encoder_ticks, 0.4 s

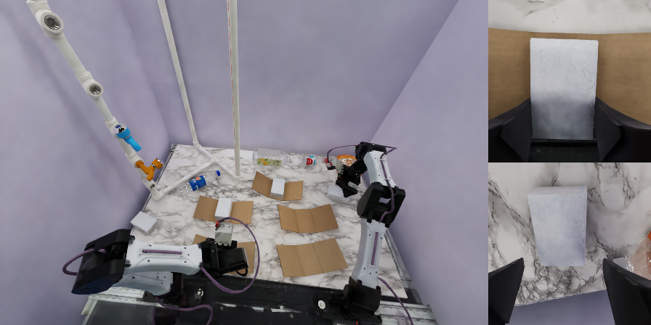R joints -13 147 144 -86 -15 -84, 478 -403 74, 7 25 -97, 95 -32 -2, 89. L joints -73 67 28 -39 -36 -69, 124 150 38, 61 1 -79, -1 -100 -2, 61. Camera -130 58 851, 68 4 -73, 7 -100 2
1902,3716,3687,1065,1882,1087,89,1213,2816,2369,1607,1641,1262,61

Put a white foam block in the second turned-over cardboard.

1905,3694,3611,1124,1882,1091,89,1214,2820,2378,1599,1639,1257,76
